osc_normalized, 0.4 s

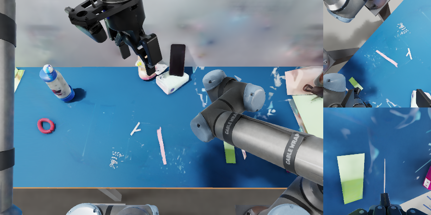R 295 -235 70, -39 -44 -81, 7 -89 46, 2. L 327 119 492, -15 -12 -98, 70 69 -19, 88. Camera -19 59 913, 49 1 -87, 1 -100 -1

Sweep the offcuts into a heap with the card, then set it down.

[0.004, 0.008, 0.003, 0.000, 0.000, 0.000, 1.00, 0.000, 0.000, 0.000, 0.000, 0.000, 0.000, -1.00]
